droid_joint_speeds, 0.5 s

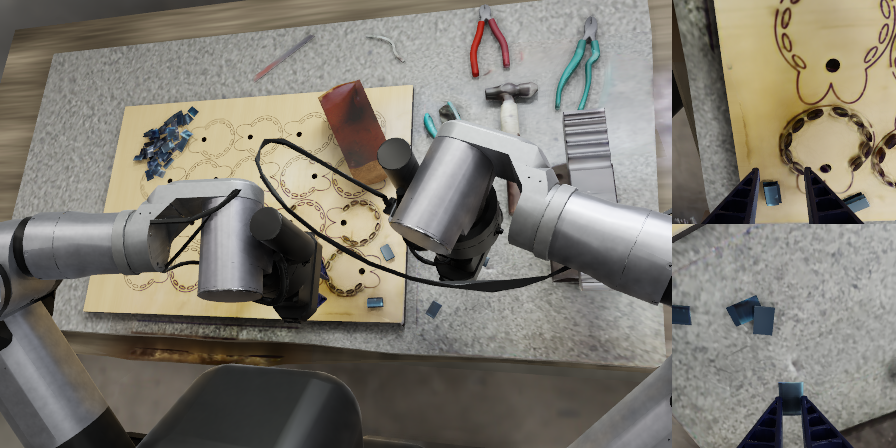R joints 67 -151 -95 -110 -111 86 -92, 334 -172 69, -1 0 -100, 93 -37 -1, 14. L joints 58 161 94 -117 117 76 -84, 280 55 83, 0 1 -100, 100 1 0, 30. Camera 143 -203 870, 28 29 -92, 8 -96 -27

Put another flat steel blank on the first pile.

[-0.18, -0.62, 0.05, 0.46, -0.15, -0.04, 1.10, 1.00, 0.18, -0.85, 0.02, -0.10, 0.04, 0.27, 0.98, 0.71]
